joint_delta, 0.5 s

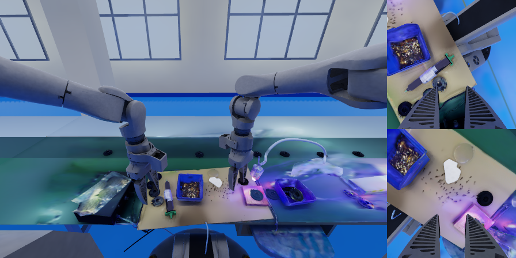R joints 17 -28 -115 -76 124 -77 -18, 240 -158 91, -5 -5 -100, 64 -77 0, 61. L joints -33 53 135 -120 -26 30 -56, 174 194 102, -3 -6 -100, -92 38 0, 61. Base. Camera -243 25 602, 89 0 -46, 0 -100 0

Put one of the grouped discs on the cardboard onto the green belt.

R500500500500500500500501 L500500500500500500500502 B525504500
